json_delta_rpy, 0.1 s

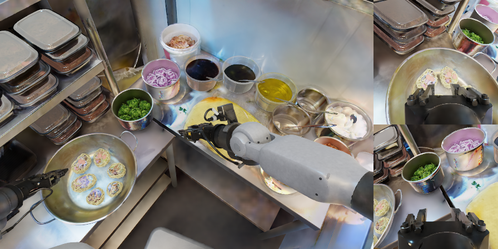R 487 158 172, 23 71 -66, 77 -55 -32, 46. L 207 485 151, 68 4 -73, 36 -88 30, 31. Camera 115 7 881, 48 18 -86, 36 -93 0

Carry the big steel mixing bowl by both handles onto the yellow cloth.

{"right": {"position": {"x": -4.4, "y": 11.0, "z": -3.9}, "rotation": {"roll": 0.2, "pitch": 0.5, "yaw": 1.2}, "grip": 0.49}, "left": {"position": {"x": -14.7, "y": 1.0, "z": -1.2}, "rotation": {"roll": -1.8, "pitch": -0.4, "yaw": 2.3}, "grip": 0.36}}
